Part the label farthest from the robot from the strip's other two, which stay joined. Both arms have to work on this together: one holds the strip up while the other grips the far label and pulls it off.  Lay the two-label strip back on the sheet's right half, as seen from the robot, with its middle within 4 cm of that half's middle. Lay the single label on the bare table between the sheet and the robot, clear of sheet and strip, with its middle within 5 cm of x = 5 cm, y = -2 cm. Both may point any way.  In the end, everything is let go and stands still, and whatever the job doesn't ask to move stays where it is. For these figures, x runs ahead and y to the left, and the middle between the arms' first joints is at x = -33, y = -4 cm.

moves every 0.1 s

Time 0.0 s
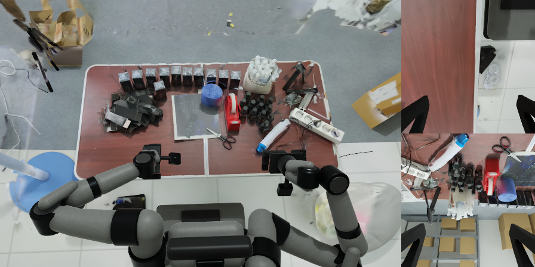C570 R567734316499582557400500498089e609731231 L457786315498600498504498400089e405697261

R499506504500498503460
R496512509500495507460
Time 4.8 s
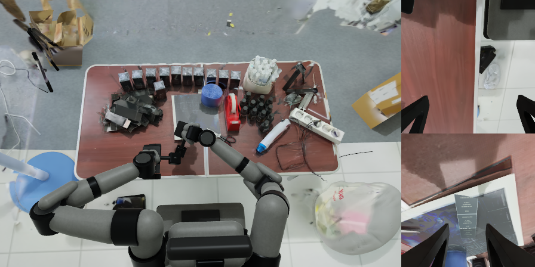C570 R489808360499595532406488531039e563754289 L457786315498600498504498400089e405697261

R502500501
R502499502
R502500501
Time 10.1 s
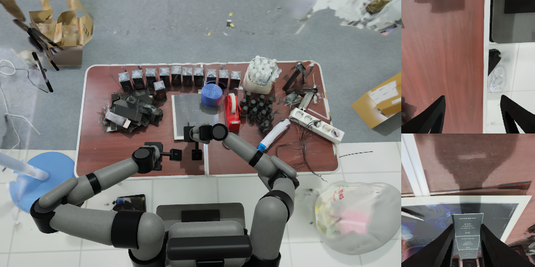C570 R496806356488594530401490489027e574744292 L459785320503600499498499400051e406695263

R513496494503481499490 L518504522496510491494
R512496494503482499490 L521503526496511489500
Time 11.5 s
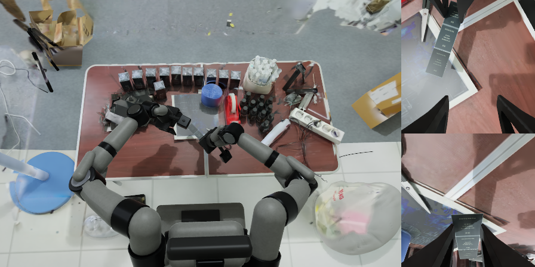C570 R508804348471592525428497431027e585735290 L479785355539590482455502411049e418717285

R506496495502488500490 L527506517497511490500
R506497496501490500490 L525507517497509492500e532512522
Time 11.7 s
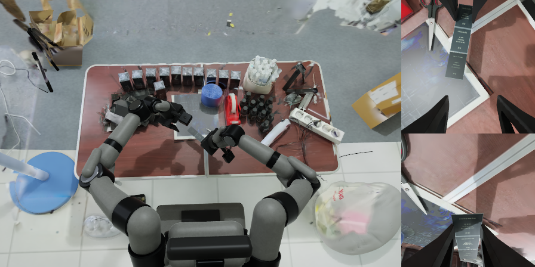C570 R510804346469592523435497424027e586733289 L484787359544587477448504415049e424722290

R505496500502493499490 L523511503498506495500e523504515
R502496500502495499490e502480505 L519512497499504497500
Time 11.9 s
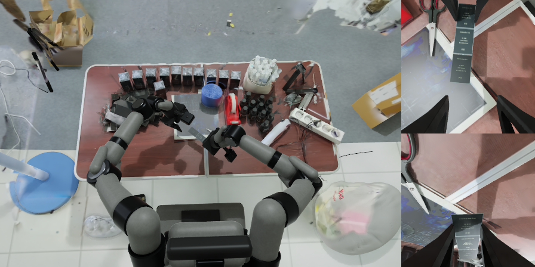C570 R510803345469592523438499421027e587731290 L487790359545586474445503416049e428723292

R501497499501495500490e502477505 L516510497500502498500
R503496502501496500490 L514509499
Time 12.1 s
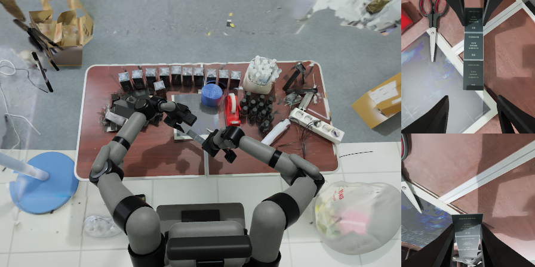C570 R510803344467592521441498419027e587727291 L489792359545585474444504417049e429724293

R504496504 L511507499500501498500
R501499501 L509506498
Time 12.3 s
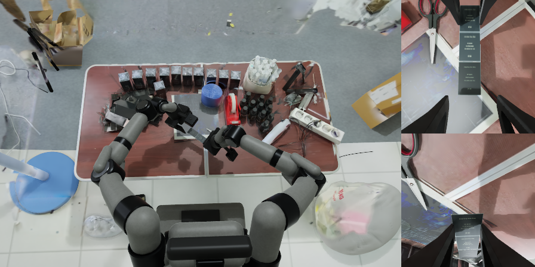C570 R511802345468592522442499419027e588726291 L490794359545585473444504417049e430725293

Re498484505 L508505498
Re498481506 L508504499e505493504
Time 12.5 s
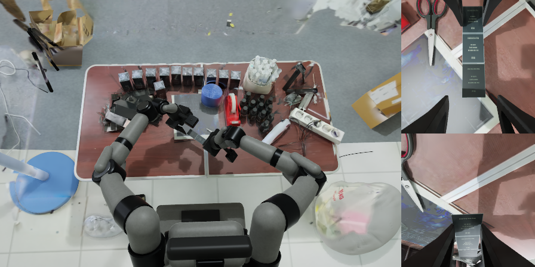C570 R511803344467592521443498418027e587724291 L491795358545585473444504417049e431726293

R502497504 L508503499e505492504
R500495505 L508502498
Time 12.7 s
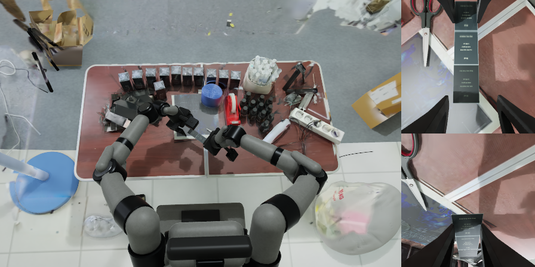C570 R511802345467592522442499418027e587722292 L491798357545585472444503418049e431726294

L508498501
R499502498e497486504 L508499501
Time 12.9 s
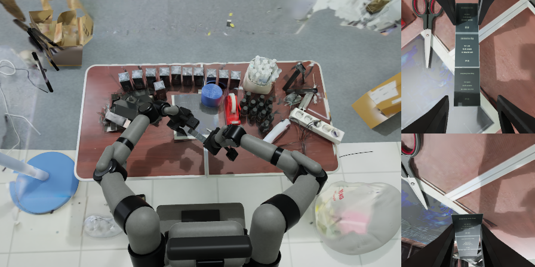C570 R511802345467592522442499418027e587721292 L492797358545585473444504418049e431726294

R500501498e497487504 L507499501
R502499502 L506498501
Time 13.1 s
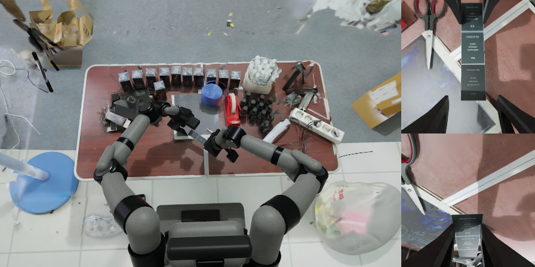C570 R512803344468592521443499418027e587719292 L492797358545585473444504418049e432726294

R500497503 L505497501
L504497501
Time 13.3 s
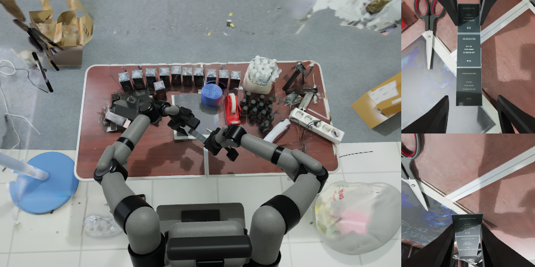C570 R512802345468592522442499418027e587719292 L492798358545585473444504418049e432726294

R500501499 L504497501
R499501499 L503497501
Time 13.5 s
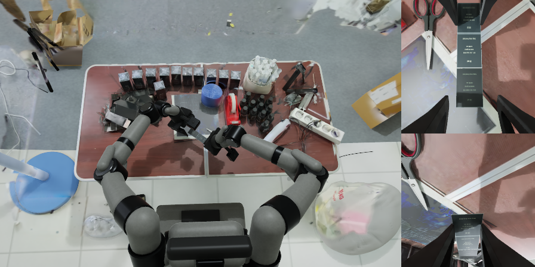C570 R512802345468592522442499418027e587719292 L492798358546585473444504418049e432725294

R500502499 L503497501
hold
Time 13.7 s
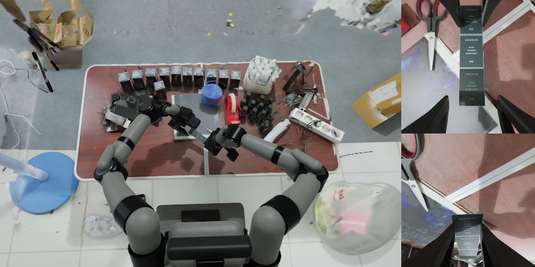C570 R512802345468592522442499418027e587719293 L493797358546585473443505418049e432725294

hold
hold
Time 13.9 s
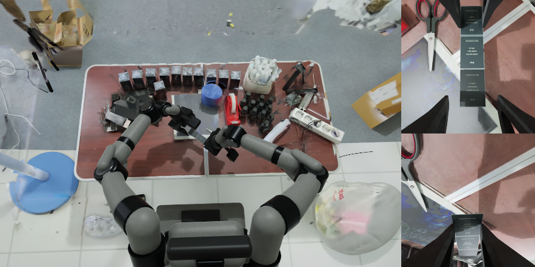C570 R512802345468592522442499418027e587719293 L493797358546585473443505418049e432725294

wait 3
L502504498
L504507497
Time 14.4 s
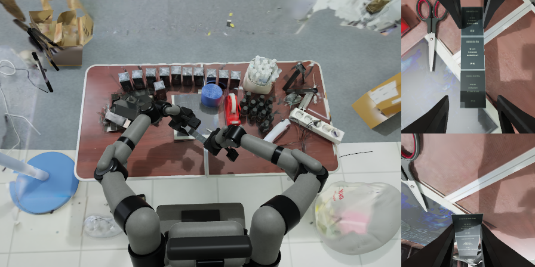C570 R512802345468592522442499418027e587719293 L494797358546585473443505418049e432725294

L504509497
L503507498
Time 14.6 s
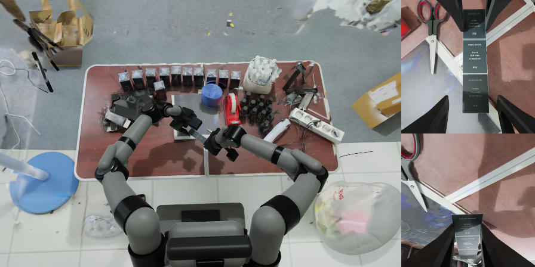C570 R512802345468592522442499418027e587719293 L495798358547584474443505418049e433726295

L501507497500500502500
L501507497
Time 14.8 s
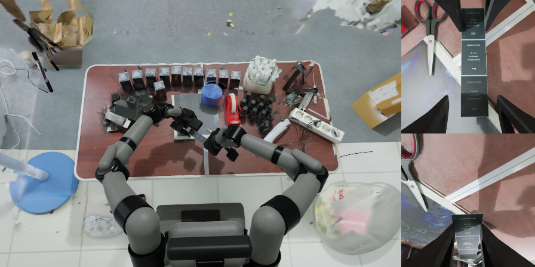C570 R512802345468592522442499418027e587719293 L495799357546585473443505418049e433726295

L502506498
L502505499
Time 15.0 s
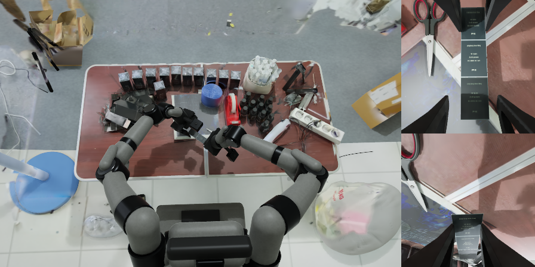C570 R512802345468592522442499418027e587719293 L495800357546585474443505418049e433726295

L501506498
L501506498
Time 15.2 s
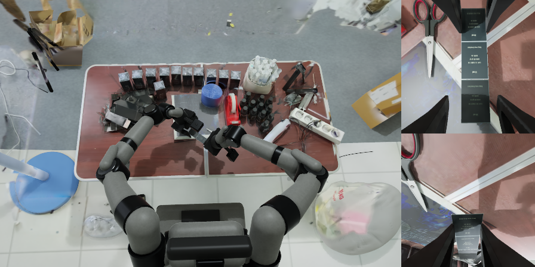C570 R512802345468592522442499418027e587719293 L496800357546585474443505418049e433726295

L500505499
L500503499
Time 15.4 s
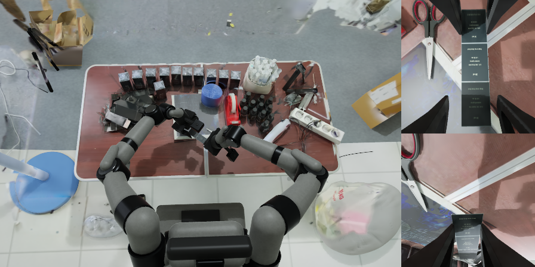C570 R512802345468592522442499418027e587719293 L497801356546585473443505418049e434727295

L499502500500499501469
L498503499500499501469
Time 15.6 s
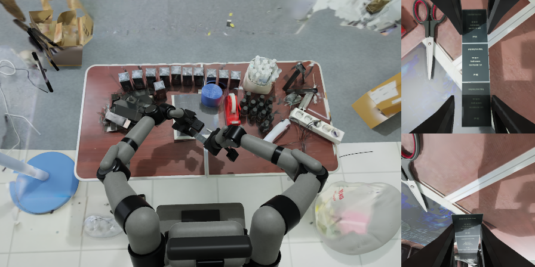C570 R512802345468592522442499418027e587719293 L497801356546585474443505418032e434727295

L497503500500500501481
L498502500500500501492
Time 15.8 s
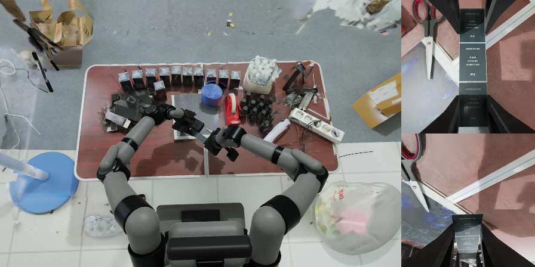C570 R512803345468592522442500419027e587719293 L497801356545585474443505418027e434727295

L498501500500500501492
L499501499500500500492
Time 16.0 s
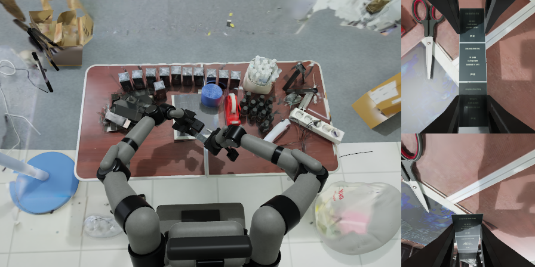C570 R512803345468592522442500419027e587719293 L496801356545585474443505418027e434727295

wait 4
L497500501
L495500503
L494500503
L492499505
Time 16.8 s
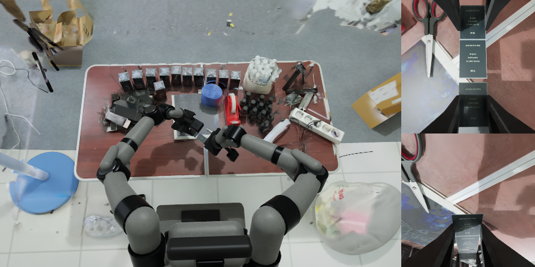C570 R512803345468592522442500419027e587719293 L496801357546585474443505418027e434727295

L493499505
L497497503
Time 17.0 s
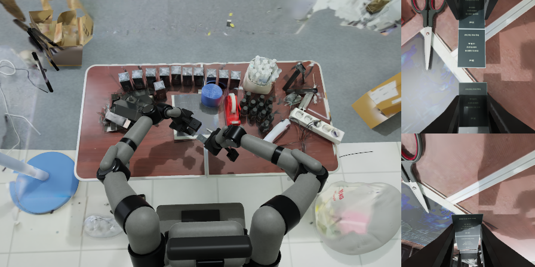C570 R512803345468592522442500419027e587719293 L493802358545586475444505417027e434727295

L497496503
L500496502
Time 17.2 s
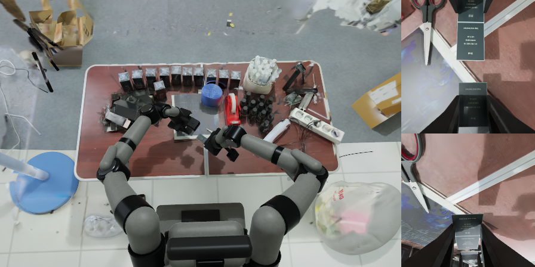C570 R512803345468592522442500419027e587719293 L492802359545586475444505417027e434727295

L501496502
L500496502
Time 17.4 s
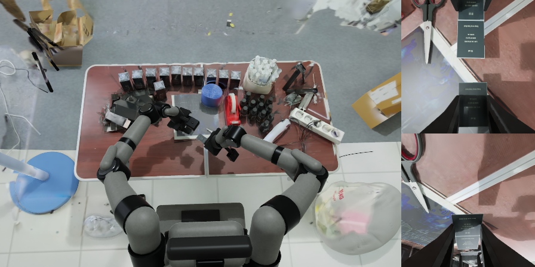C570 R512803345468592522442500419027e587719293 L491802359545586475444505417027e434727295

L500496502
L502497501
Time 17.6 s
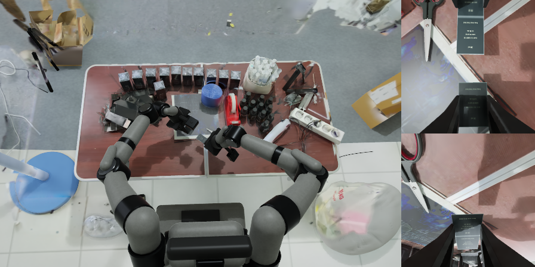C570 R512803345468592522442500419027e587719293 L490802360545586475444505417027e434727295

L503497500
L504496499
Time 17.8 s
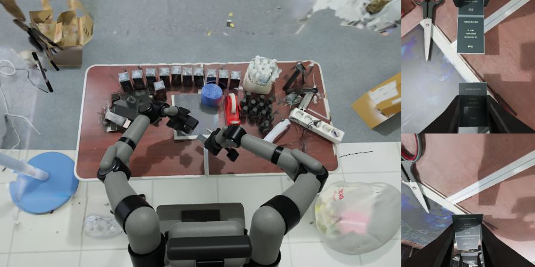C570 R512803345468592522442500419027e587719293 L490802360545586475444505417027e434727295

L504496500
L504496500
L504496500
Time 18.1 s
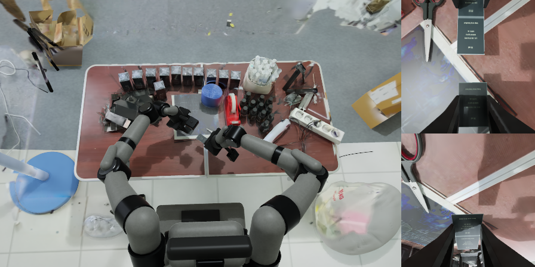C570 R512803345468592522442500419027e587719293 L491802360545585474444505417027e434727295

L503497500
L502498500
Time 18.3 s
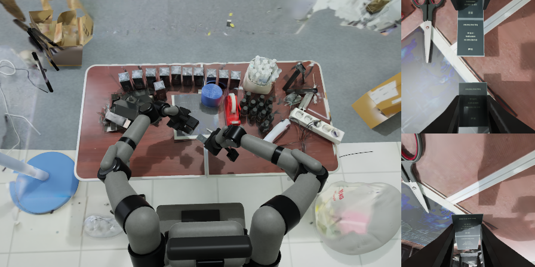C570 R512803345468592522442500419027e587719293 L491801360545585474443505418027e434727295

L501499500
hold
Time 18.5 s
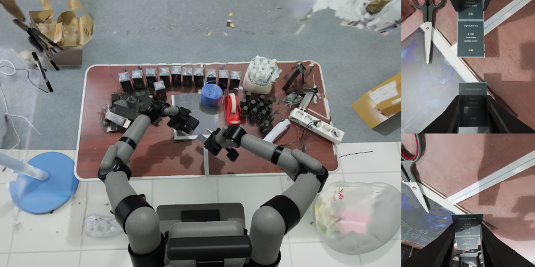C570 R512803345468592522442500419027e587719293 L491801360545585474443505418027e434727295

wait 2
R500500507499503500490 L499500495499498500490
R500501515499507500490 L498500491498496499490
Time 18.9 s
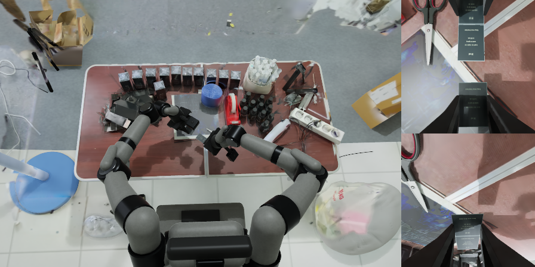C570 R512803345468592522441499419027e587719293 L492801359546585474443505418027e434727295

R499501523499510500490 L495502486497494499490
R500504525498512499490 L492504486497493498490
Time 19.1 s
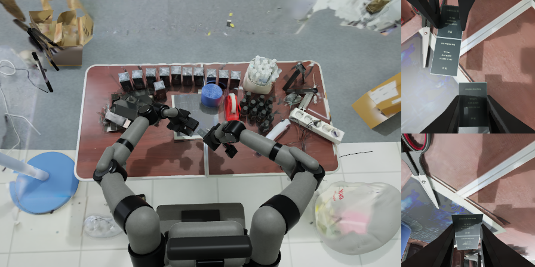C570 R512802352470592524434499425027e584720295 L491800356548584473446504416027e430726293

R499505528497514500490 L493505480496492498490
R498505532498516500490 L494506478496491498490
